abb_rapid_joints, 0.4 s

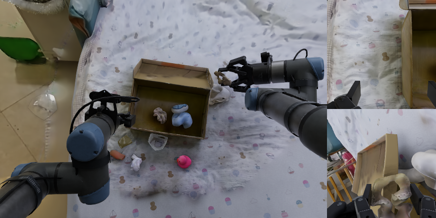R joints -89 -131 -98 -18 151 48, 678 -186 143, 17 88 -44, -45 -33 -83, 54. L joints -86 -91 -142 4 87 7, 497 188 168, 65 -1 -76, -7 -100 -5, 88. Camera 118 9 921, 47 2 -88, 5 -100 0
T_ROB_R: MoveAbsJ [-89.2,-131.5,-97.6,-17.8,151.4,47.7], vmax, fine, tool0;
T_ROB_R: g_MoveTo 54.4;
T_ROB_L: MoveAbsJ [-86.0,-91.1,-142.5,3.9,87.2,7.3], vmax, fine, tool0;
T_ROB_L: g_MoveTo 87.5;

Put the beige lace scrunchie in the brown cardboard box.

T_ROB_R: g_MoveTo 53.6;
T_ROB_L: MoveAbsJ [-91.3,-96.0,-146.7,15.4,89.8,3.4], vmax, fine, tool0;
T_ROB_L: g_MoveTo 87.6;
